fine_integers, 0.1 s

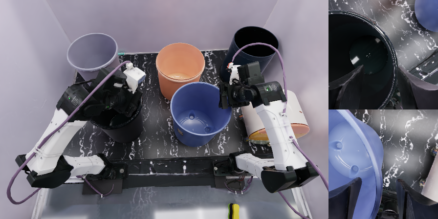R 225 -245 252, 50 16 -85, 19 -98 -7, 52. L 190 146 336, 57 -38 -73, -62 -78 -8, 49. Camera -160 20 937, 47 0 -88, -2 -100 -1
22521,-24537,25155,-28996,-2503,-8057,5239,18968,14568,33629,26042,-9578,10635,4867

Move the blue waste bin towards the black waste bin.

23203,-23952,23367,-28769,-2512,-8678,1208,18993,14497,33498,26115,-9492,10602,4796
